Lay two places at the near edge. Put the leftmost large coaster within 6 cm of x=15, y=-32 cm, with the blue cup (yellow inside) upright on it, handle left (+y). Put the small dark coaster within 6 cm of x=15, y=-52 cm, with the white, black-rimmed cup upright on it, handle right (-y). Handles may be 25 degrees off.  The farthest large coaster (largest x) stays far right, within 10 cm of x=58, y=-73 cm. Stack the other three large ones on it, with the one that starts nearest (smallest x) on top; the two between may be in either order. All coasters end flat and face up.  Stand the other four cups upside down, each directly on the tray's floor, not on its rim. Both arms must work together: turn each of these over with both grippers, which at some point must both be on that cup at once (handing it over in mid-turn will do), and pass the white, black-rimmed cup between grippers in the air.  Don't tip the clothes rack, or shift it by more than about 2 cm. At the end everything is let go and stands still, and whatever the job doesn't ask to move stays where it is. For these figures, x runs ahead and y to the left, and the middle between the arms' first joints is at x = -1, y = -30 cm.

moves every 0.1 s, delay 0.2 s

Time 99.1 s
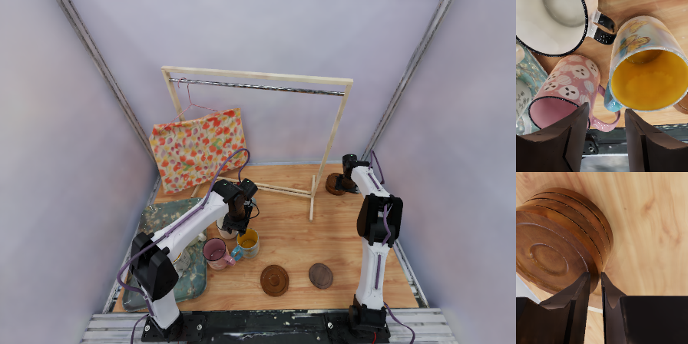C549 R595707400524594526468533411013 L475680333501598519595505470037

L503525505
L504516507503501498500
L505514507503501498500
L503514505
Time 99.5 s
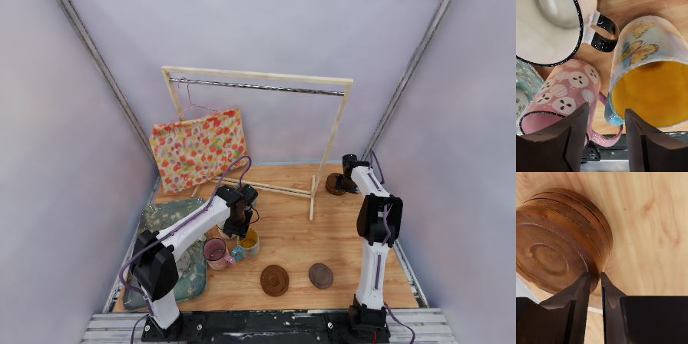C549 R595707400524594526469532411013 L474688332500599517595505469037

L502514503
L502514502
L502513503
L502513503
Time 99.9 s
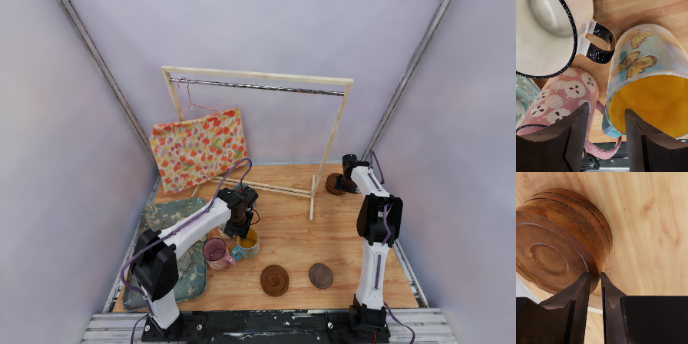C549 R595707400524594526469532411013 L475691333501598518595505468037

L501512503
L501509502
L501506502
L501505502
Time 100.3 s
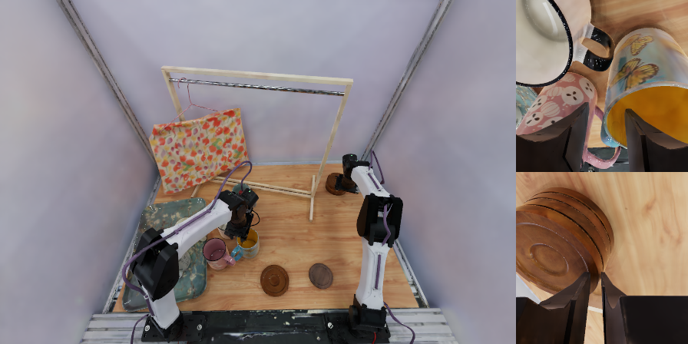C549 R595706401524594526469533411013 L475694333501598519595505468037

L501504501
L500504500
L500502500
hold
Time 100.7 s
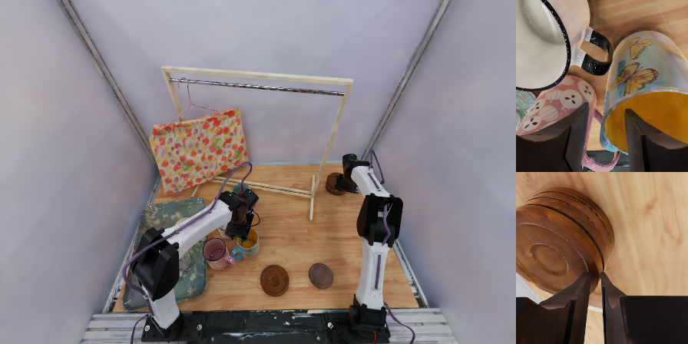C549 R595706401524594526469533411013 L475695333501598519595505468037

hold
hold
hold
hold
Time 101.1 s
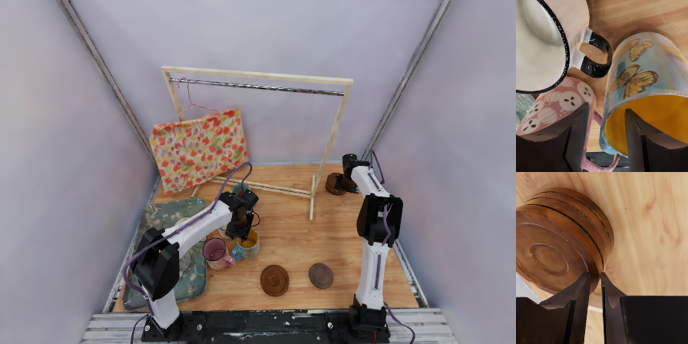C549 R595706401524594526469533411013 L475695334502598519595505468037

R500500500500500500540 L500499500500500500464
R500500500500500500540 L500499500500500500464
R500500500500500500535 L500499500500500500478
L499499500500500501496
L499500500500500501495
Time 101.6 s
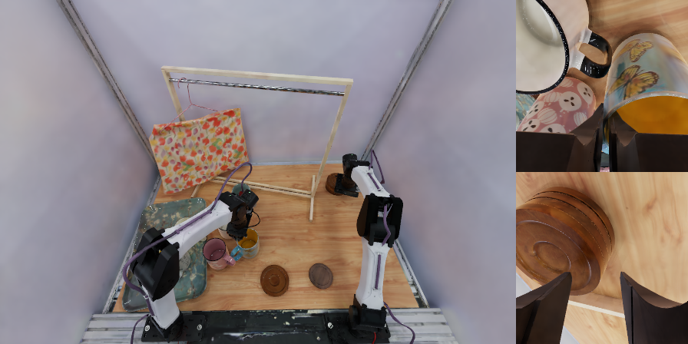C549 R595706401524594526469533411050 L475695334502598519595505468006

L499500500500500500495
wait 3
R501486503503500499500
R501471507506500499500
R502457510509500498500
R502459509509500498500
R501461504507500499500 L502490502502500499495
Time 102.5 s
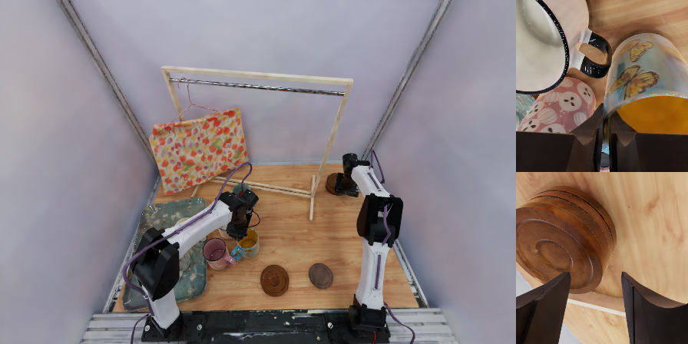C549 R596705402524593527469534411051 L475695334502598519595505468006

R500461499505500499500 L504480505504500497495
R499452494505499499500 L505472505503500497495
R498444489505498500500 L505465505503501497495
R496443477504496501500 L516457506504504497495
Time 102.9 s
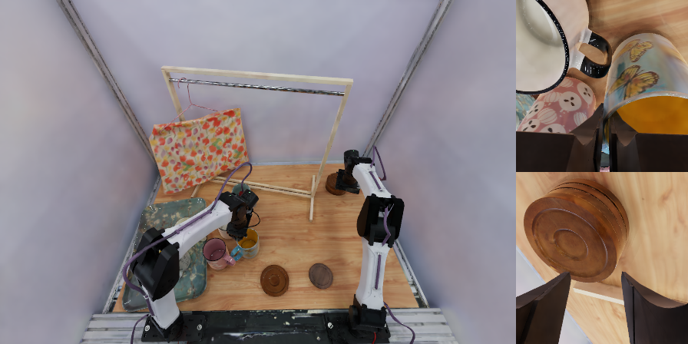C549 R596700403524592530469537412051 L475695334502598519595505468006

R495444469504494501500 L525455506504506496495
R491450461504493502500 L532460504503509497495
R488462453502492503500 L535468500501511498495
R487474459501492504500 L528477496500510499495
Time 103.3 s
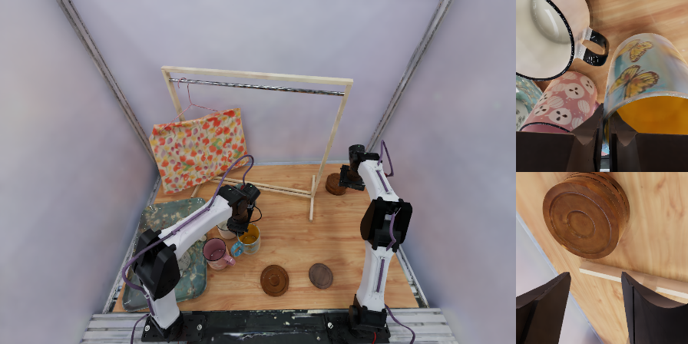C549 R596688399523591533471539413051 L478686335503598522594505465006

R485479461501491504500 L525480493499510500495
R483481462501491504500 L524480492500510499495
R481483460501491504500 L525479492500511498495
R479480459503491504500 L525481489501512497495
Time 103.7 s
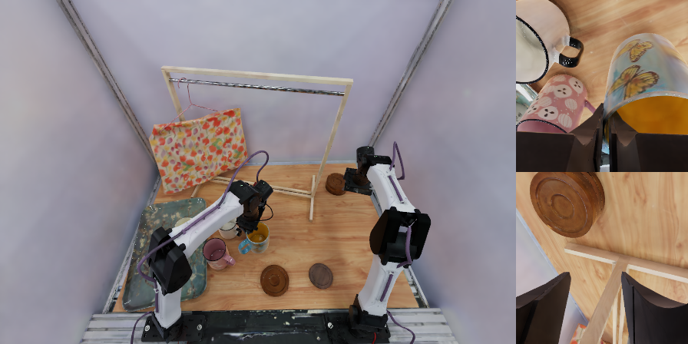C549 R593681386518592533476537410051 L487682335504598520589506455006

R477479458503492504500 L523482485500513498495
R476481459503492504500 L521484484500513498495
R475482460503492504500 L520485481500514497495
R474486458502492504500 L518487479500514497495
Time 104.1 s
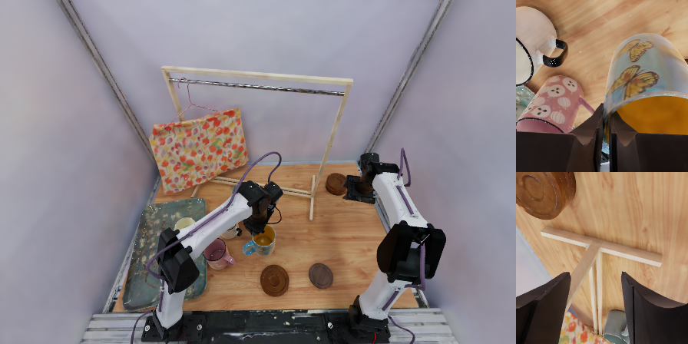C549 R590677375513593534480536409051 L492680332505598520584507446006

R472489457501491504500 L516488479500514496495
R470489455500491504500 L514488476500514496495
R470488455500491504500 L513488475500514497495
R471490455499491505500 L512487474500514496495
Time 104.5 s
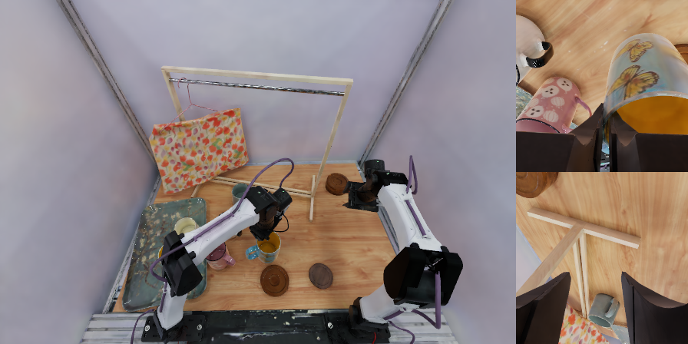C549 R585672364509593537484538409051 L497679327506598518575508435006

R471489454499491505500 L513484474500514494495
R471489454499492505500 L511485474500514494495
R470489454499492505500 L511483474500513493495
R471489453500492505500 L512484477501512492495
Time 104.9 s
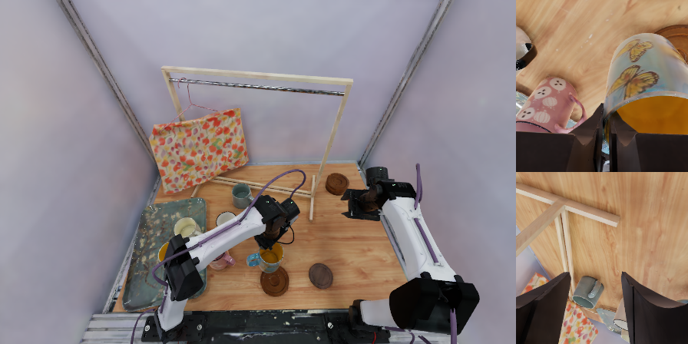C549 R578667351504592539490539408051 L500682320504599515564509424006

R473491456499492504500 L512485479501510491495
R476494460498493504500 L511486483501509491495
R479497466498494504500 L510486486501507492495
R485502475497496504500 L510484490501505492495
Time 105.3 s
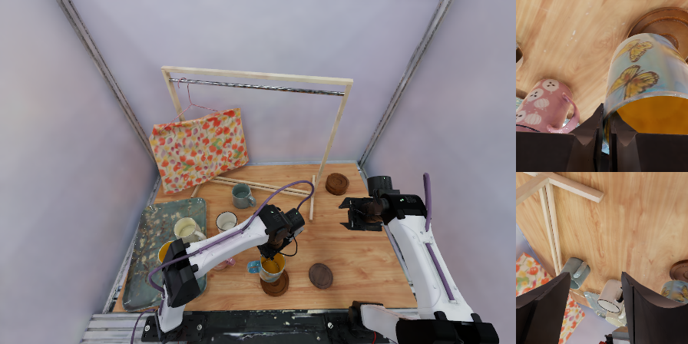C549 R572662340500591541494541409051 L501683314505599514555509417006

R490505483497498503500 L509488492501504491495
R492506490497498502500 L507491493501503492495
R493507493498499502500 L506494494500502492495
R494507494498499502500 L508492494500502492495
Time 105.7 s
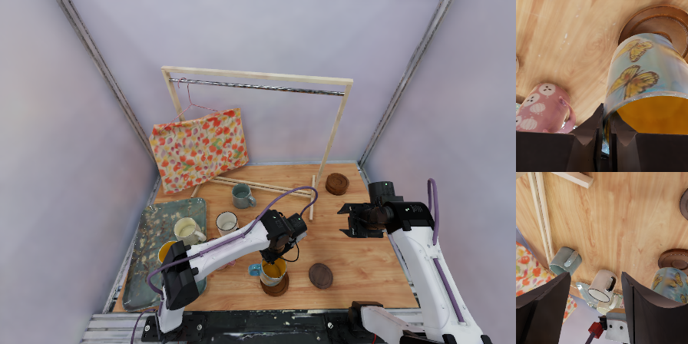C549 R569659333497591541498541409051 L503685311506599514550509414006

R495506494 L510490495501502491495
R495504496 L510490495501502491495
R496501497 L509490494501502491495
R498500498 L509488494501502491495
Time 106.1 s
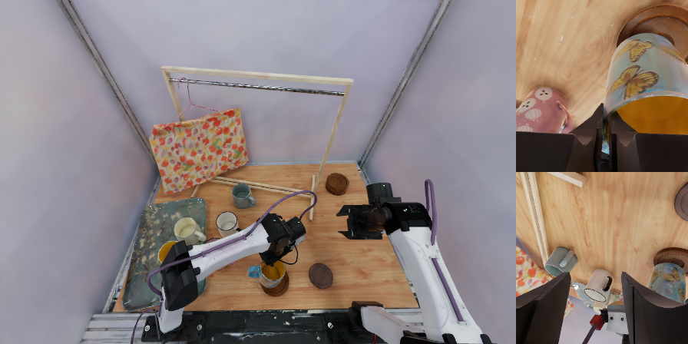C549 R568661332496592539498539408051 L502689311506599513549508413006

L509485495501501491495
L509481496501501491495
L509480496501501491495
L507480496500501492495
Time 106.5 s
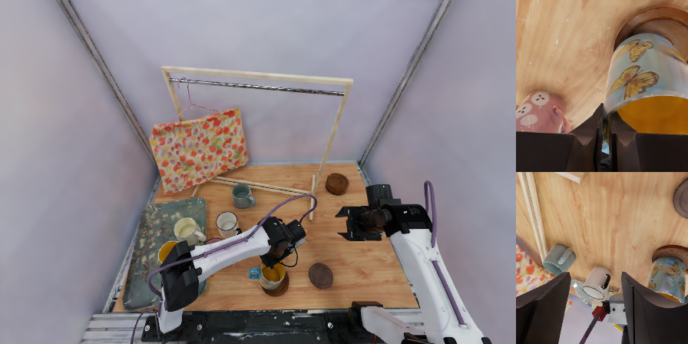C549 R567661331494592539499539408051 L503692310506599513548509413006

L507480496500501492495
L506480496500501492495
L506481496500501493495
L505486497500500495495
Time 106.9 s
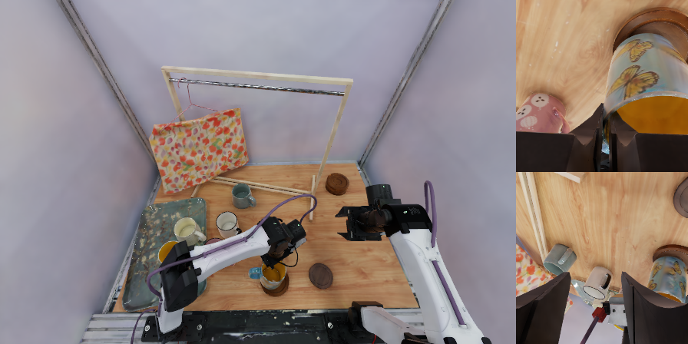C549 R567661331494592539498539408051 L503691310507599513548508413006

L504494498
L503500500
L503501501
L502501502
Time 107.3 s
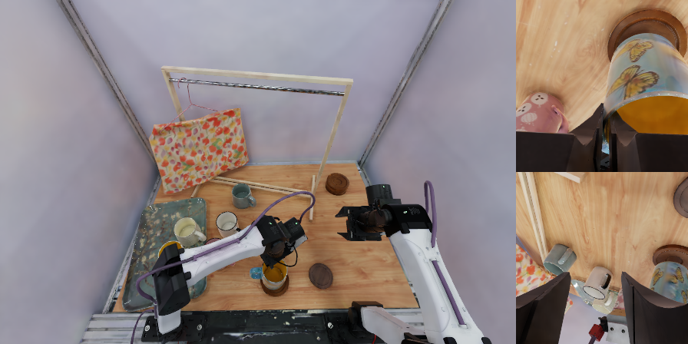C549 R567661331494592539498539408051 L504686309513598514548506412006

L502501502
L502502501
L500503501
L500504501
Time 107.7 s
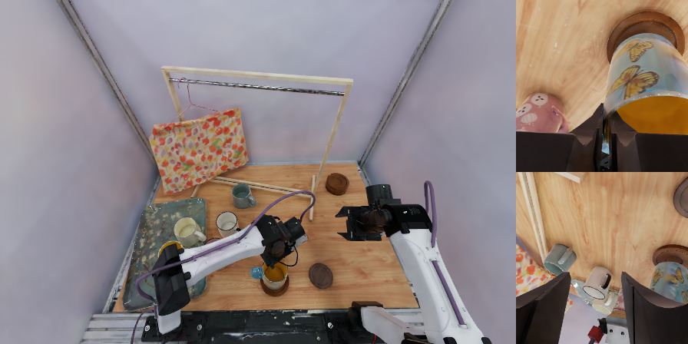C549 R567661331494592539498539408051 L504686309514598514548505412006

L499504500
L500504500
L500504500
L500503501
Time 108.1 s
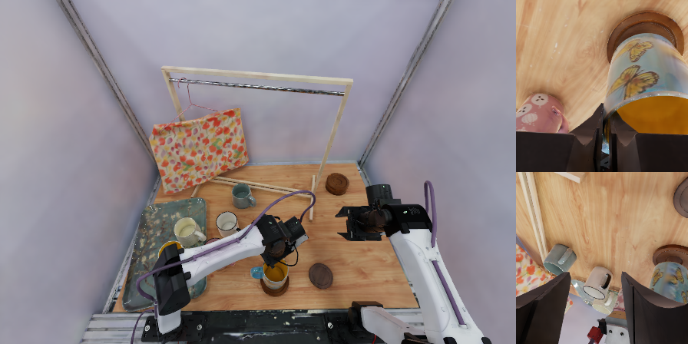C549 R567661331494592539498539408051 L505686309514598514548505412006

L500501501
hold
hold
hold
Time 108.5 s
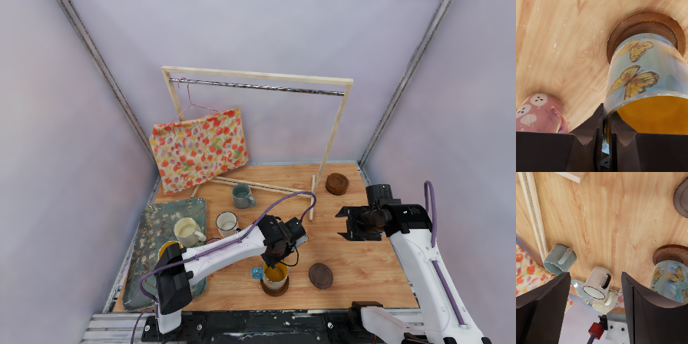C549 R567661331494592539498539408051 L505687309513598513548505413006

L500504500
L500508500
L501512500
L501515500
L500518499
L498519498
L498519498
L498518498
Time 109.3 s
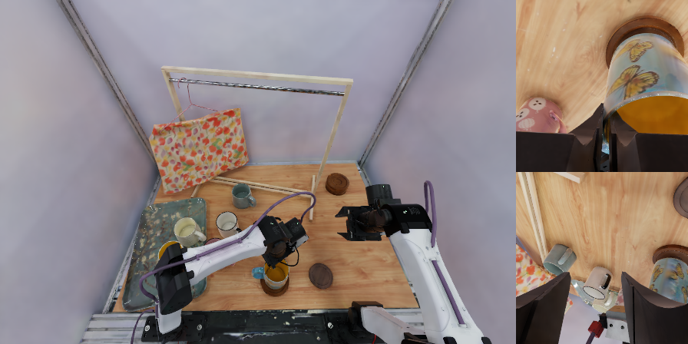C549 R567661331494592539498539408051 L505688310515598514549505413006

L499517498
L498515498
L498513498
L497511498
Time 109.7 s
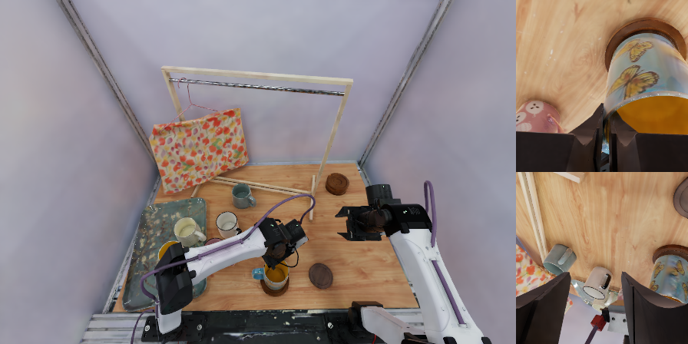C549 R567661331494592539498539408051 L506690310515598514549505413006

L497510498
L497510497
L497509498
L498506498
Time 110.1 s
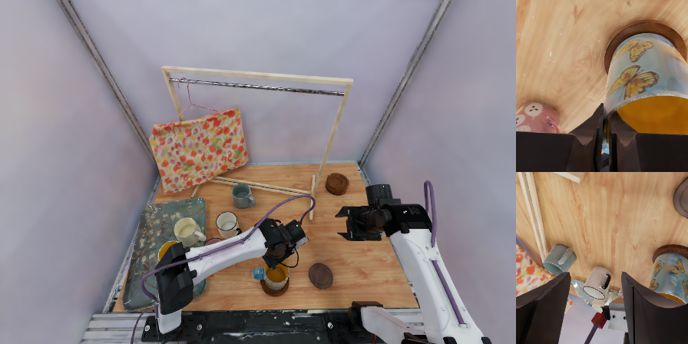C549 R567661331494592539498539408051 L506692310515598514549505413006

L500502500
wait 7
L500501500500501500531
L500502499500501500531
L500501499500501500527
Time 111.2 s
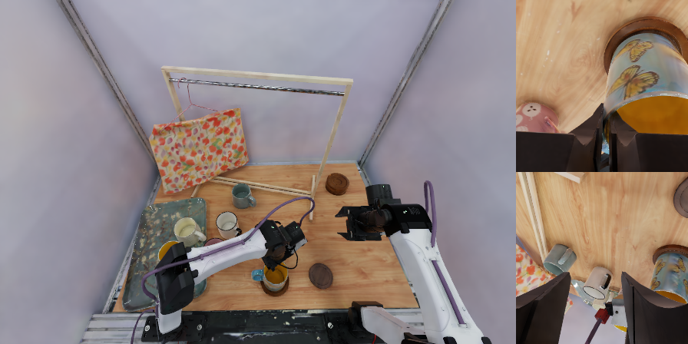C549 R567661331494592539498539408051 L505693309514598514549505413008

hold
L498498501
L497498501
L497498501
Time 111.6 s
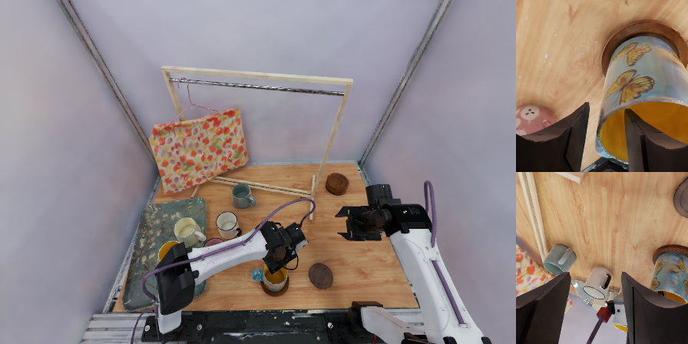C549 R567661331494592539498539408051 L506694309514598514548505413036

L502483503502500497500
L507468504503500493500
L507461504503500493500
L507456504503500493500
L499454506503500494500
L491455507502501496500
L481460515502501497500
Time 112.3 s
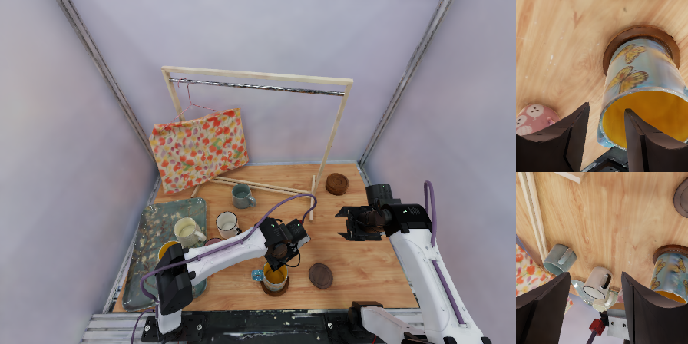C549 R567661331494592539498539408051 L507689310517597515548505413036

L474464524503502497500
L468473531503502496500
L467479534503503496500
L469484532503505496500
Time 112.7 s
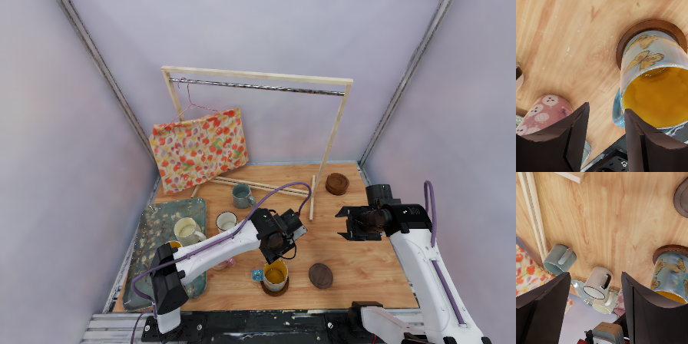C549 R567661331494592539498539408051 L503680314518597517549506413036

L469491531503506497500
L471495532503507496500
L472495534503507495500
L481493527503506494500
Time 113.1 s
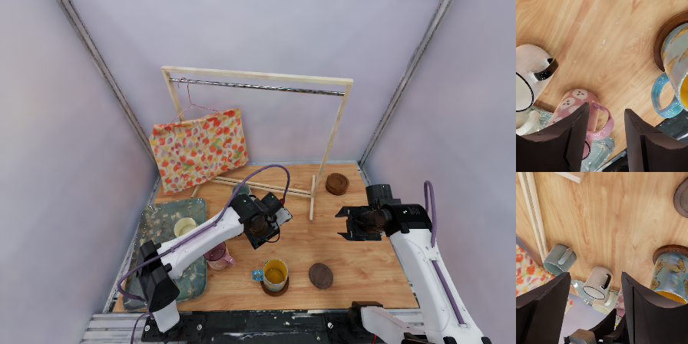C549 R567661331494592539498539408051 L493677324519596518549507413036

L482492527504506494500
L481492528504506494500
L477493532504506494500
L480492527503505494500
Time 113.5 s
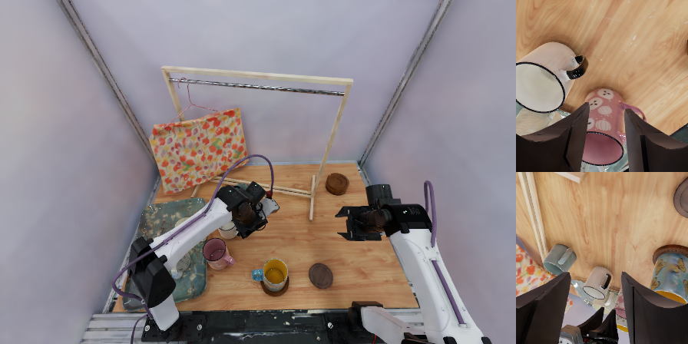C549 R567661331494592539498539408051 L483678334521596518546506412036

L480493528504506494500
L481494528503507494500
L478494533503507494500
L483494528503505494500
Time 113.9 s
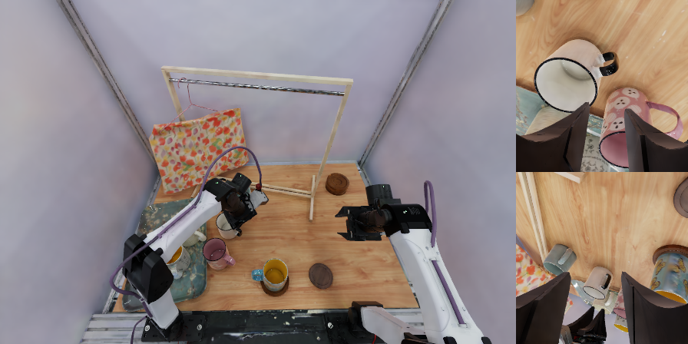C549 R567661331494592539498539408051 L474678342524595519545506411036

L484497531503505494500
L488500530503506494500
L489502532503507494500
L489501529503505495500
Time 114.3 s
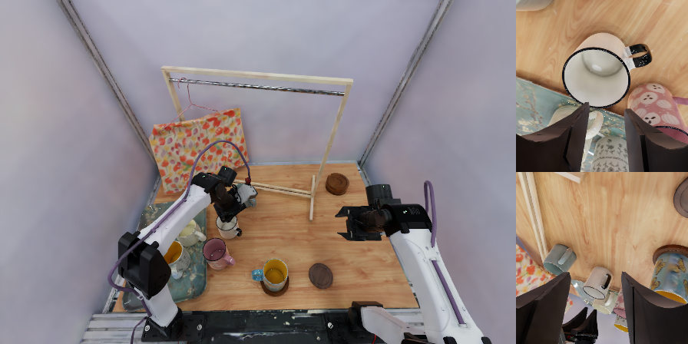C549 R567661331494592539498539408051 L466679349526595519543506410036

L494502525504505495500
L499502520504505495500
L501503518504504495500
L501505516503503495500
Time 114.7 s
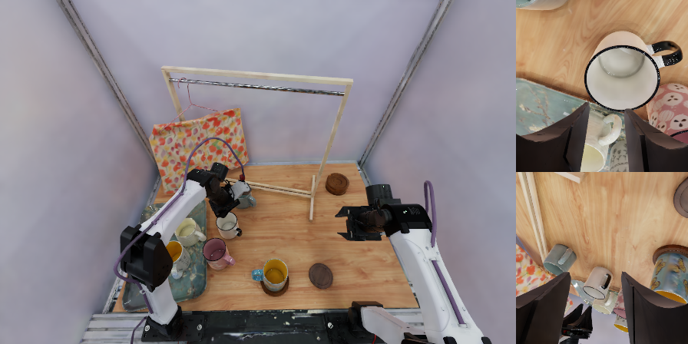C549 R567661331494592539498539408051 L460681355528594518542505409036

L500506514502502496500
L500507512502502496500
L500508511501502496500
L500510510501502496500
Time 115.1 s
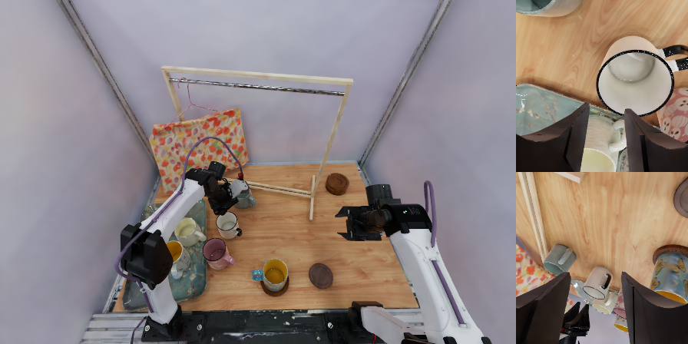C549 R567661331494592539498539408051 L459682359530593520540507408036

L499510508500502497500
L501509506500502497500
L502507504500502497500
L503505503499501497500
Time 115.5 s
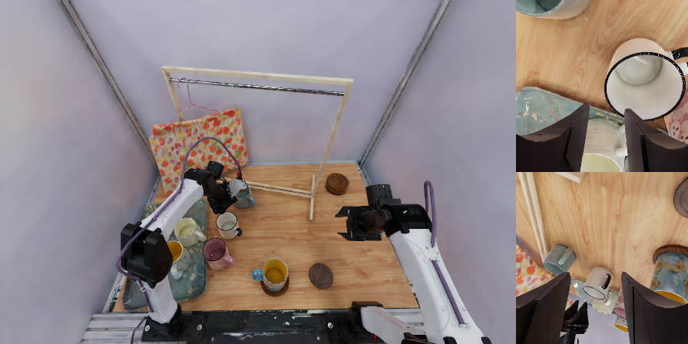C549 R567661331494592539498539408051 L458683361531593521539508408036

L502505502499501497500
L502504503
L502504503
L502504502
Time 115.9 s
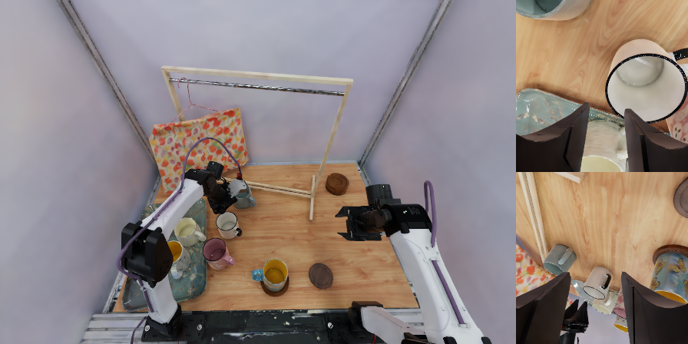C549 R567661331494592539498539408051 L458684361532593521539507408036

L502502502
L502501501
hold
hold
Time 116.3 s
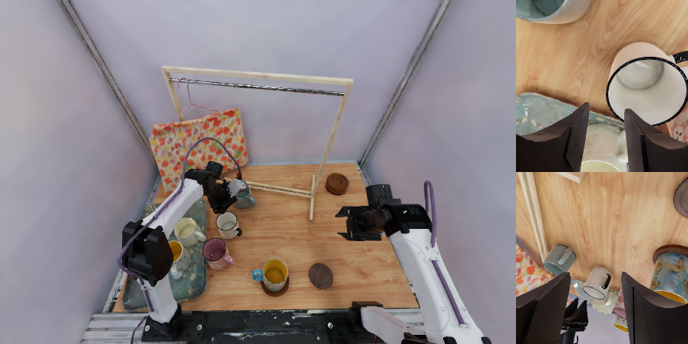C549 R567661331494592539498539408051 L458685362534592520538506408036

hold
hold
L499509499
L498517499500502501500
L498524500
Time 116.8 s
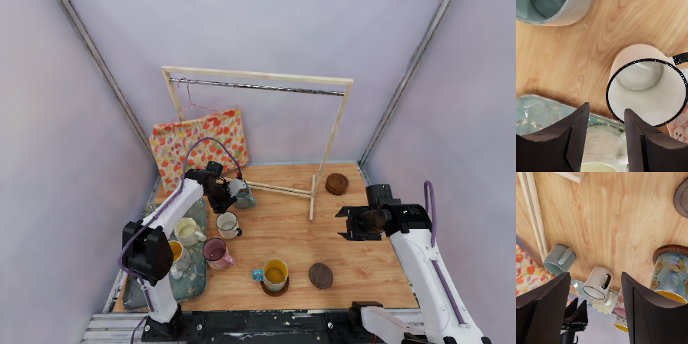C549 R567661331494592539498539408051 L459685362534592520538506408036

L498523502
L500520505
L501513505
L501510506
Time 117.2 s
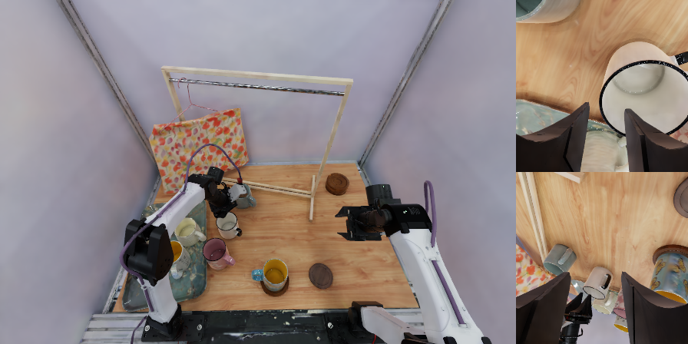C549 R567661331494592539498539408051 L458692360533593518537505407036

L501508505
L501509504
L500510502
L500510502
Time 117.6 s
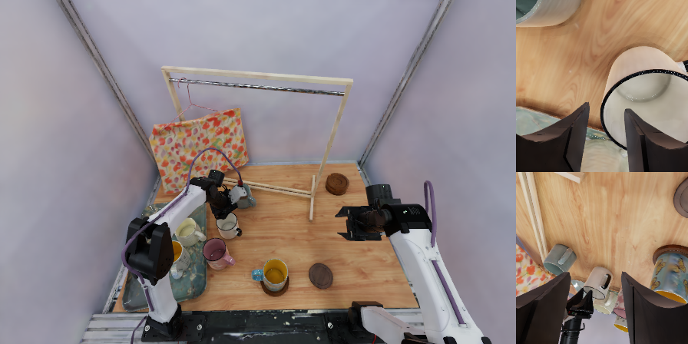C549 R567661331494592539498539408051 L458696361534592519536506407036

L500509502
L500507502
L500504502
L500502501
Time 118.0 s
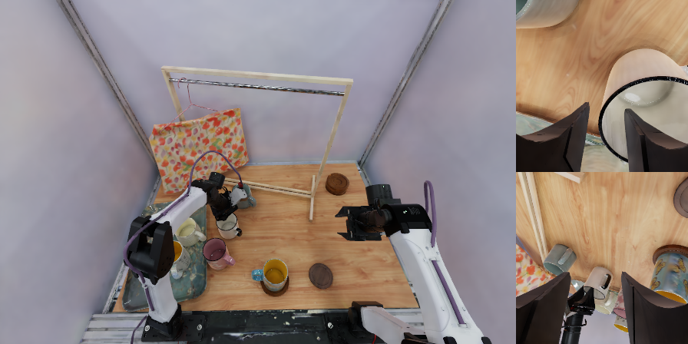C549 R567661331494592539498539408051 L458699361534592519536506407036

hold
hold
hold
hold
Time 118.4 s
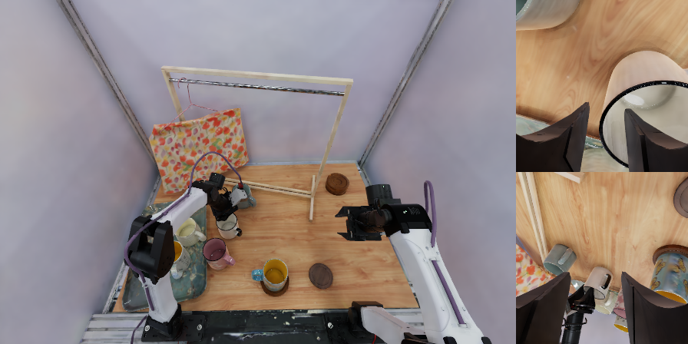C549 R567661331494592539498539408051 L458700362534592519536506407036

R500500500500500500518 L500499500500501500464
R500500500500500500518 L500499500500500500464
R500500500500500500513 L500499500500500500477
L498498500
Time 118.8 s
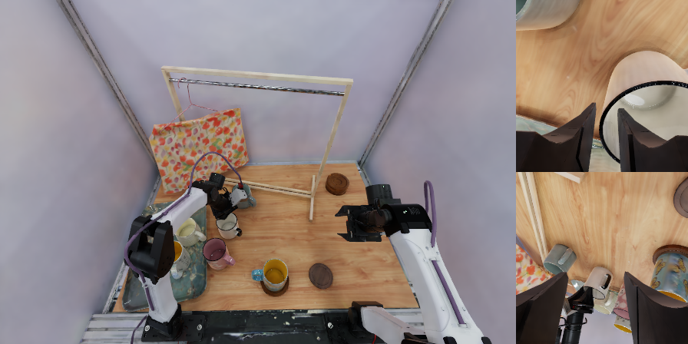C549 R567661331494592539498539408063 L458700362534592519536506407015

L498498500
L498498500
L498498500
L498498500
L498498500
L498498500
L499487504503500500496
L501475508505500500496
L502469506505500499496
L504463505505499499496
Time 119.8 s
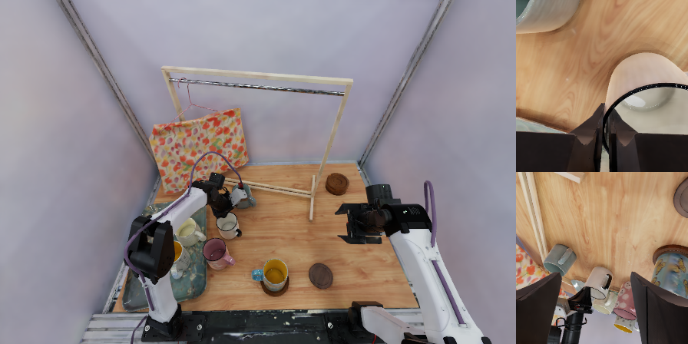C549 R567661331494592539498539408069 L458700362535592519536506407006

L517460500506497497496
L529457493507494495496
L527461493507494495496
L534458488507492493496
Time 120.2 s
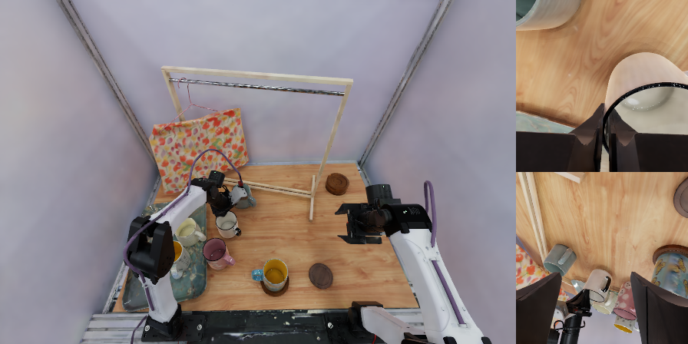C549 R567661331494592539498539408069 L459697361534592519536505407006

L535458487507489493496
L531462488507488493496
L535465486507487492496
L539467485507487491496
